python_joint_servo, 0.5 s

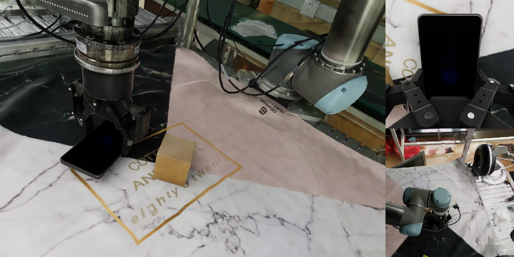R joints -19 -77 103 -115 -89 -40, 547 -64 22, -1 1 -100, 41 -91 -1, 76. Camera 757 252 370, -66 -45 -60, -68 70 22
arm.servo_j([-0.331, -1.343, 1.793, -1.999, -1.555, -0.703])
arm.gripper.move(0.076)

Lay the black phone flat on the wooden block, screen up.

arm.servo_j([-0.220, -1.519, 1.786, -1.820, -1.553, -0.593])
arm.gripper.move(0.036)
